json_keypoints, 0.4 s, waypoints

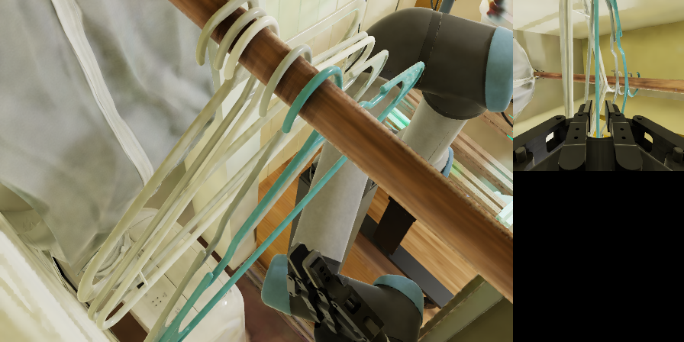R 412 230 791, 5 -57 82, -8 82 57, 17. Camera 581 334 1379, -31 -33 -89, -74 67 0
{"arm": {"points": [406.3, 298.3, 692.4, 413.3, 214.9, 780.4, 410.5, 245.1, 801.5]}}

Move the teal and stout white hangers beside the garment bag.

{"arm": {"points": [407.3, 270.1, 734.4, 414.4, 186.4, 822.2, 411.6, 216.9, 843.5]}}
